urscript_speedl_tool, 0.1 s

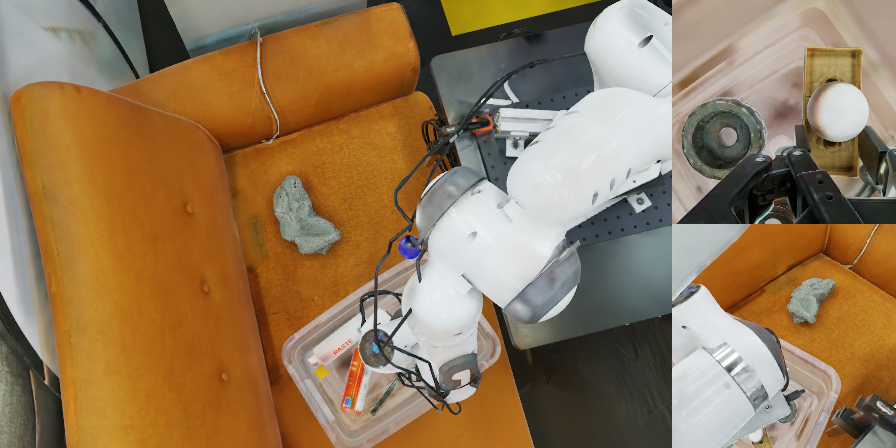R 199 1445 22, 36 93 1, 0 2 -100, 38. Camera 1499, 0 98 21, 100 0 0

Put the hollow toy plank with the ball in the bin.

speedl(in_tool([-0.012, 0.005, 0.027, -0.02, 0.00, -0.03]), a=5)
rq_move(254)
